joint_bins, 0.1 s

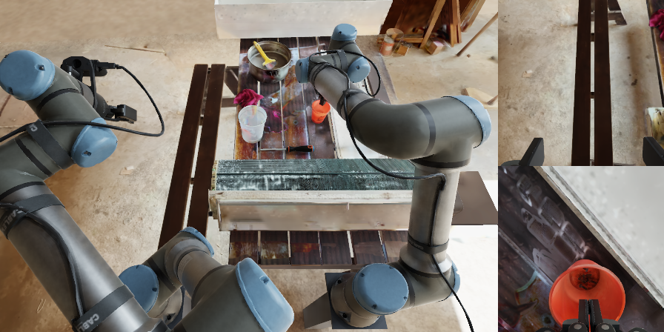R joints -78 -126 -74 -71 92 55, 728 -286 112, -1 0 -100, -69 -72 1, 5. L joints -47 -54 -111 -84 72 40, 378 364 416, 48 -1 -88, -1 -100 0, 87. Camera -122 24 997, 52 0 -85, -1 -100 0

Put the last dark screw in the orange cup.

128 126 125 133 128 128 0 128 128 128 128 128 128 255
